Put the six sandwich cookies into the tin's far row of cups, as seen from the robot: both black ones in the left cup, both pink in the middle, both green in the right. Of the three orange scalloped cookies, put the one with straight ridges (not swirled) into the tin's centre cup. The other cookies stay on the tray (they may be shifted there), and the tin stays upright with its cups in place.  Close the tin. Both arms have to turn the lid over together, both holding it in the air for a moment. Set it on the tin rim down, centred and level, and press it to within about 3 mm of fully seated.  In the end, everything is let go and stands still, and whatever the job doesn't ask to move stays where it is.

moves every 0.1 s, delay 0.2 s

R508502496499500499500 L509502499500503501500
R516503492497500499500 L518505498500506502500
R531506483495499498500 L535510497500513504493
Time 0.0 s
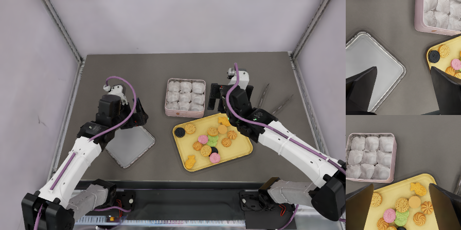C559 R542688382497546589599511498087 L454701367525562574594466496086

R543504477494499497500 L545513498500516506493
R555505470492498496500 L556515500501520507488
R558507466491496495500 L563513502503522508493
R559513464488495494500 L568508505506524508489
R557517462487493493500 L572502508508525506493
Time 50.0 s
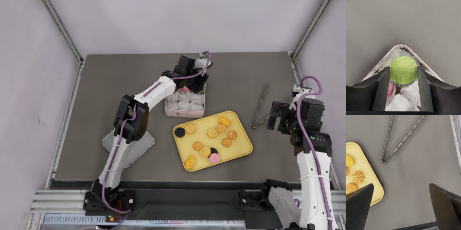C559 R595696359515566573598501479087 L520726426560563550563501423043

L500513502
L500513501
L500513501
L500513501
L499513500
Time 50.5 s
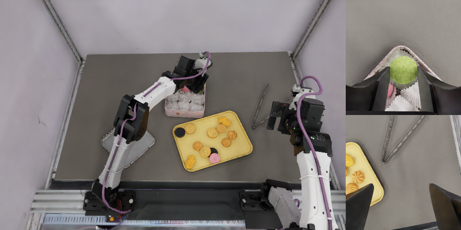C559 R595696359515566573598501479087 L520726427560562551563502423043

L499514500
L499514499
L499512500
L499509500
L499505500
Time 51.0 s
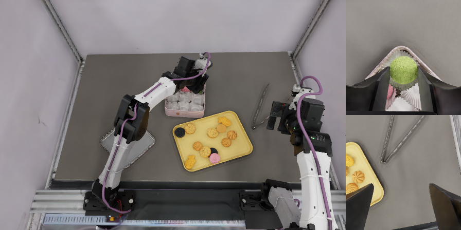C559 R595696359515566573598501479087 L520727427560562551563502423043

hold
L499498500
L499498500
L499498500
L499498500
L499498500
L499498500
L500498500
L500498500
L500497501
L500497501
R497503501500495500500 L500497501500500500514
R494505502500490499500 L500497501500500500508
R487511503499480498495 L497486498500500500507
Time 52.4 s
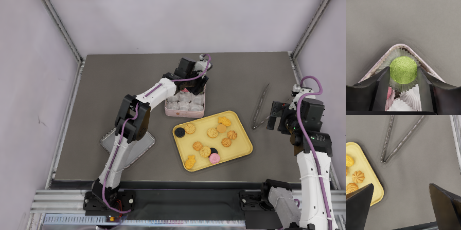C559 R595696359515566573598501479087 L520730426559563550563501423043

R481515504498471498495 L494474495
R475519506497463497492 L492454493
R471520507497458497495 L491432492
R469522508498454497492 L477424479503496498500
R468523507498453497495 L462426465504491497500
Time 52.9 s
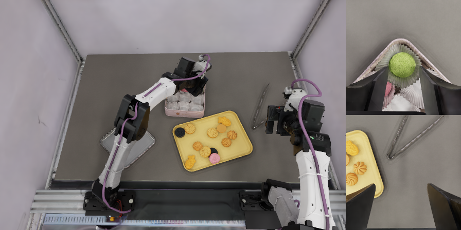C559 R591699360499568574600498503080 L518729425558566548564500423050

R468522506498452498493 L445444448502487498500
R466520504499452498500 L440458449502483498500
R465519502499452499493 L441469454503482497500
R465517501499451499495 L440478455502481498500
R464513501499451500492 L440480454502480498500
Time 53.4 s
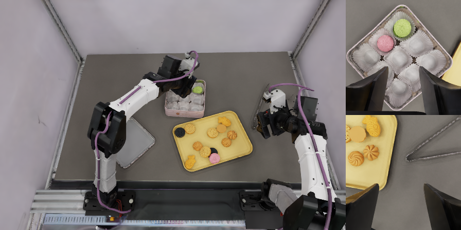C559 R582710364467573560586497551070 L501709408553566553570501429050

R465512501499451500495 L441478454503480497500
R465512499499452501493 L440477453503480497500
R466513496498452501500 L439480452502480498500
R467513494497453502493 L438484451500480499500
R469512493496453502495 L436490447498481500500
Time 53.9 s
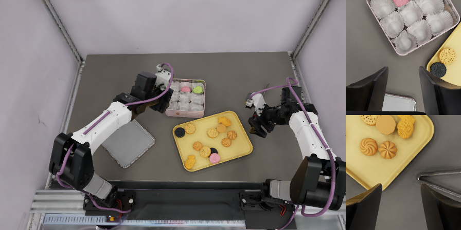C559 R571718367445577532546496589060 L478702387542564564583502444050

R466517492496462503495 L436496445496481501500
R463521492496470504500 L436499443494482501500
R465522491496482504500 L445502450493484501500
R470520495497490505500 L453506456492486501500
R481513495497496505500 L468512467491490502500
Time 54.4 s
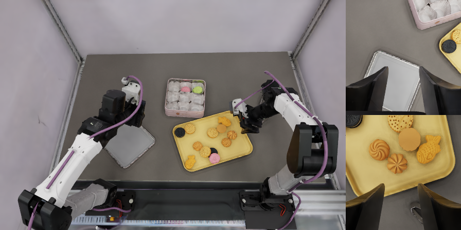C559 R560726368440580502500498600053 L454692367529559575593502463050

R489508493496499504500 L479515475491493502500
R492503491495500504500 L489516484492496502500
R493502489494500504500 L494514490493497501500
R493502487493500504500 L496511494495498501500
R493502486493500504500 L497509496496498500500
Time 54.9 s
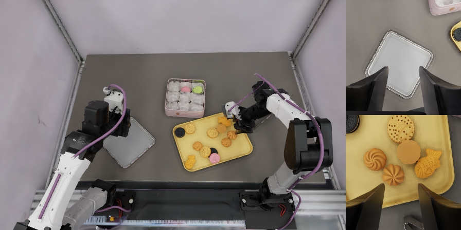C559 R555730370439579501494494600053 L444691357521561576596502472050

R493502486493500504500 L498508497496498500500
R494502488494500503500 L499508497496498500500
R496501492495501502500 L499507497497498500500
R498500495497501501500 L500506498
R500500497 L500504499
